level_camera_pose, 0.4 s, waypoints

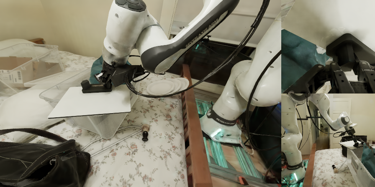R -139 296 422, -34 88 32, -67 1 -74, 27. Camera 608, 5 64 77, 100 -8 0
R465574356466588532433501426027

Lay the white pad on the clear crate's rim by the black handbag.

R465578355466588532432501426000
